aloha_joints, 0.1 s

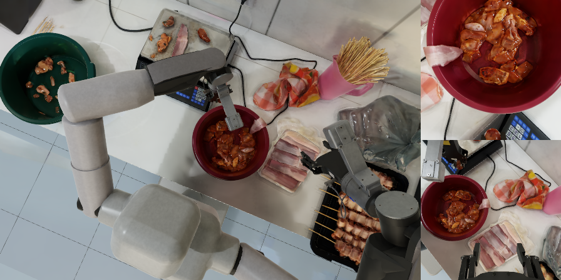R joints 11 123 25 -99 62 66 79, 343 -273 408, 39 35 -85, 73 -68 6, 55. L joints -130 12 131 -80 -49 -1 -70, 446 25 167, 2 -7 -100, -69 72 -7, 21. Camera 190 -41 1078, 11 4 -99, 38 -93 0
[-2.274, 0.201, 2.285, -1.396, -0.856, -0.017, -1.228, 0.30, 0.200, 2.140, 0.431, -1.722, 1.078, 1.152, 1.371, 0.79]

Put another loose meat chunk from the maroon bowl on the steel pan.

[-2.271, 0.224, 2.320, -1.363, -0.896, 0.090, -1.231, 0.26, 0.200, 2.140, 0.431, -1.722, 1.078, 1.152, 1.371, 0.79]
